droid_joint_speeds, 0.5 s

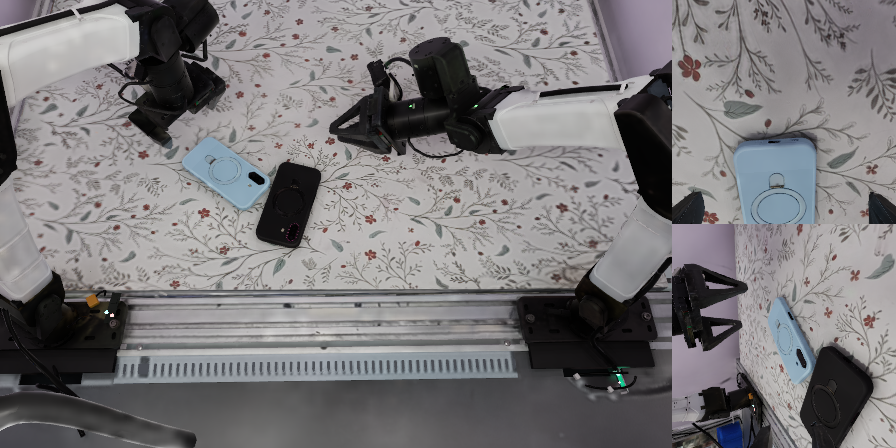R joints 41 101 52 14 -35 62, 274 -30 117, 14 87 -47, 6 -48 -87, 21. L joints -31 109 82 -60 -3 -80, 317 219 81, 10 2 -100, 75 -66 6, 95. Camera -196 -1 798, 42 -2 -91, -2 -100 2

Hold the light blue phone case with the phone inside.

[0.05, 0.19, 0.07, 0.20, -0.12, 0.17, 0.78, -0.01, 0.05, 0.05, -0.03, 0.04, -0.02, 0.00]
